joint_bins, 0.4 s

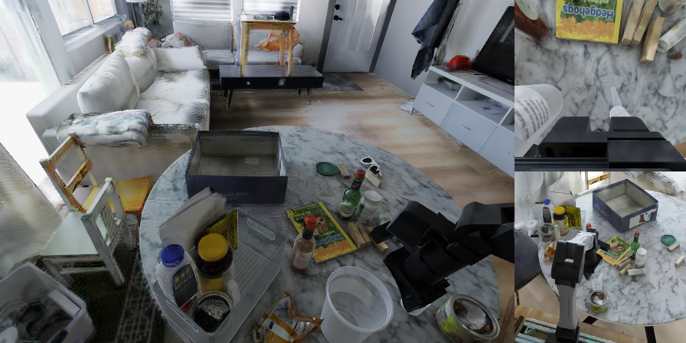R joints 5 105 73 -49 4 21, 325 32 58, 17 -5 -98, -28 -96 1, 5. Camera 378 444 583, 57 -55 -62, -66 -75 5

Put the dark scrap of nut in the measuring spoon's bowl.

112 136 129 130 127 112 2
